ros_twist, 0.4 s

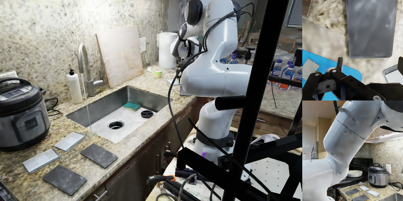R 314 -610 25, 0 0 -100, 95 31 0, 88. Camera -89 639 577, 42 -78 -47, -88 -48 0

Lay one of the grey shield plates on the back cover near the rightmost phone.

twist: {linear: {x: -0.018, y: -0.051, z: 0.014}, angular: {x: 0.01, y: 0.00, z: -0.64}}
gripper: {position: 0.074}
